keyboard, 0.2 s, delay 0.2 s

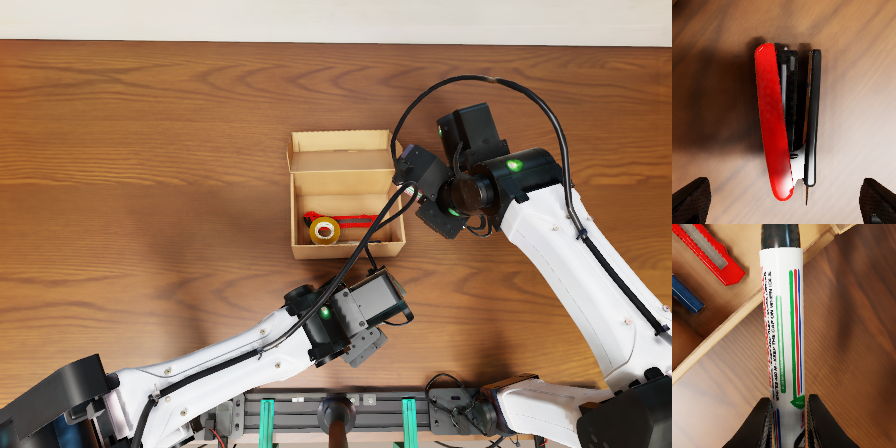R 179 639 256, -7 96 26, 59 -17 79, 15. L 51 721 83, 23 96 16, 61 -2 -79, 70. Camera 788, 3 94 33, 100 -3 0

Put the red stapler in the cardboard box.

R> a28 w7 i1 q7 l1 x15 L> f1
